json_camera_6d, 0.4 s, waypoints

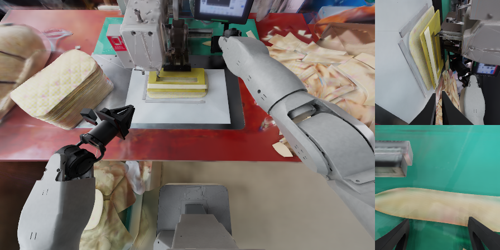R 169 -409 680, 3 -46 89, 100 0 -3, 65. L -195 -56 452, 42 -69 59, 9 -61 -78, 7. Camera 516, 0 -35 -94
{"right": {"position": [0.169, -0.409, 0.680], "rotation": [-0.013, -0.887, -0.461, 1.000, 0.000, -0.028], "gripper": 0.065}, "left": {"position": [-0.195, -0.056, 0.452], "rotation": [-0.905, -0.379, 0.194, 0.089, -0.614, -0.784], "gripper": 0.007}}

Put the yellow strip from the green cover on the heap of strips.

{"right": {"position": [0.168, -0.419, 0.676], "rotation": [0.056, -0.862, -0.505, 0.998, 0.048, 0.029], "gripper": 0.044}, "left": {"position": [-0.194, -0.056, 0.452], "rotation": [-0.905, -0.379, 0.194, 0.089, -0.614, -0.784], "gripper": 0.006}}
